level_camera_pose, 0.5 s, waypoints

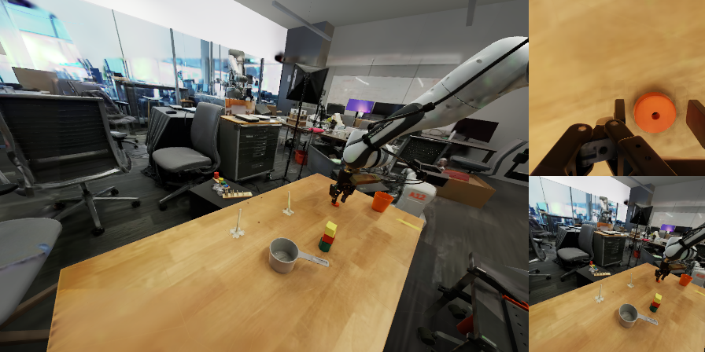R 417 423 674, 2 100 -2, -94 1 -33, 56. Camera 452, 5 44 90, 99 -12 0
R604606419502600498406501467056

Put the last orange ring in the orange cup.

R603609421501600500406500467056
